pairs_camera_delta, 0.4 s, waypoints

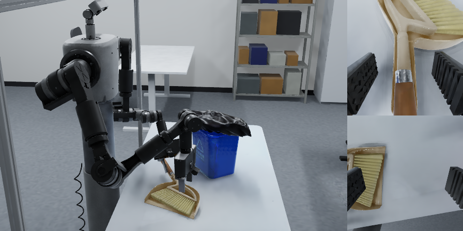R 47 269 1556, 1 94 34, -35 32 -88, 79. L -8 260 1921, 23 92 -31, -94 13 -33, 53. Camera 991, 0 -94 -34

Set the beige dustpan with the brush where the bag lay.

R: position x=+0 y=-1 z=+2 rotation rx=+0.1 ry=+0.6 rz=+0.3 grip=+1 | L: position x=-2 y=+35 z=+23 rotation rx=+0.8 ry=+0.1 rz=+0.3 grip=-19
